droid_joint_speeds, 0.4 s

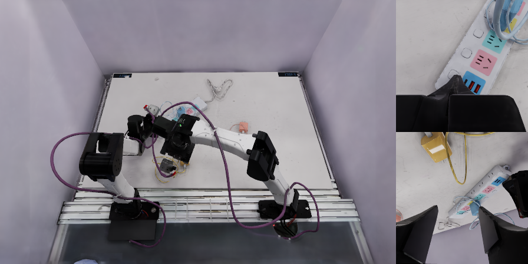R joints 66 124 118 -71 5 -96, 243 114 148, 18 18 -97, 30 93 22, 61. L joints -3 97 30 41 17 9, 396 239 49, 84 -34 -43, -38 -93 0, 0. Camera -182 25 946, 51 2 -86, -1 -100 -2

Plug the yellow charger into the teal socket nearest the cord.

[0.06, 0.04, -0.16, 0.11, 0.09, -0.37, 0.25, 0.00, 0.00, 0.00, 0.00, 0.00, 0.00, 1.00]
